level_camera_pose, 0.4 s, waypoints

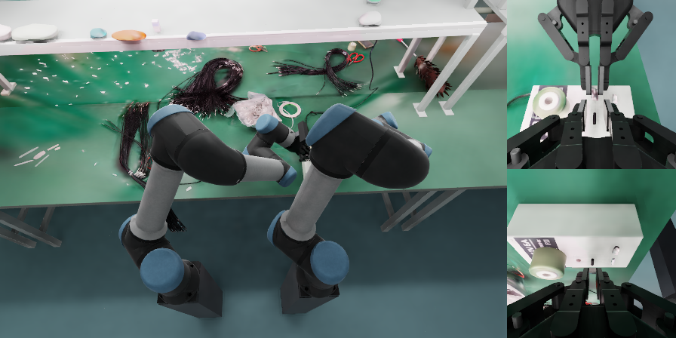R 282 938 662, -71 70 0, 1 0 -100, 9. L 235 937 661, 70 71 1, 1 0 -100, 21. Camera 1049, -1 85 53, 100 1 0
R570734415429570500501500400009 L559734415570571501501500400021

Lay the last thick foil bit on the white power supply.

R570737415429570500501500400000 L558733415570571501502500400021
